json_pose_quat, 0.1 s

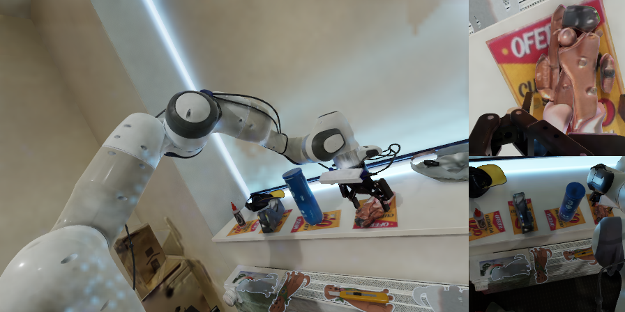R 687 -197 13, -1 1 -100, 27 96 0, 88. Camera 44 -459 400, 64 77 -4, 67 -59 -45
{"arm": {"position": [0.687, -0.197, 0.013], "rotation": [0.007, -0.135, -0.991, -0.002], "gripper": 0.088}}

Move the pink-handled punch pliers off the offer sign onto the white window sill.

{"arm": {"position": [0.694, -0.201, 0.008], "rotation": [0.001, -0.130, -0.991, 0.000]}}
